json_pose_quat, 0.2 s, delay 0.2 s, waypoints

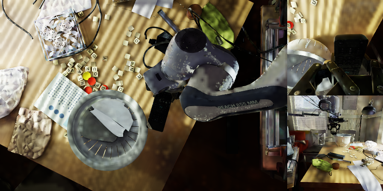R 470 46 210, 12 33 -94, -96 27 -3, 55. Camera 533 94 1313, 0 -4 -100, -100 -1 0
{"arm": {"position": [0.470, 0.046, 0.210], "rotation": [0.151, -0.598, 0.782, 0.094], "gripper": 0.055}}

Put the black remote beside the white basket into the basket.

{"arm": {"position": [0.499, 0.069, 0.239], "rotation": [0.139, -0.590, 0.789, 0.103], "gripper": 0.015}}
